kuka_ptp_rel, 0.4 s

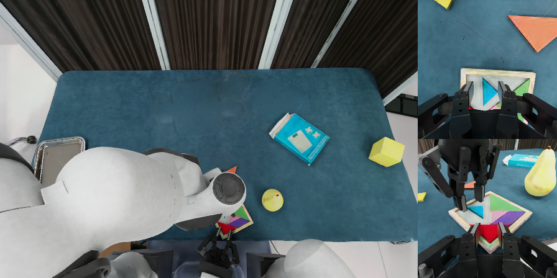R joints 124 25 -20 -160 -57 123 133, 133 -47 25, 87 -25 -42, -27 -96 1, 27. L joints -16 7 -32 -162 23 167 -147, 219 -36 34, 2 2 -100, 52 -85 0, 36. Camera 103 -9 866, 40 2 -91, 3 -100 -1

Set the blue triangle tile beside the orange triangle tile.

R: GRIP(26.7)
L: PTP_REL {A1 -0.39, A2 -0.13, A3 0.23, A4 -0.01, A5 -0.79, A6 -0.08, A7 0.60}
L: GRIP(36.1)
